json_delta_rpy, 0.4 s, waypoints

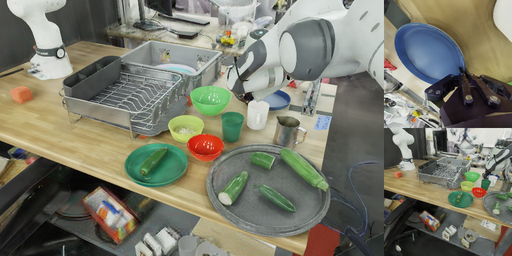R 815 -252 22, 35 -22 -91, -8 96 -26, 6. Camera -47 369 602, 76 -33 -56, -40 -92 0

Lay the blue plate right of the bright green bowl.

{"arm": {"position": {"x": -0.5, "y": -2.2, "z": -0.1}, "rotation": {"roll": -0.5, "pitch": 0.0, "yaw": -0.4}, "grip": 0.00}}
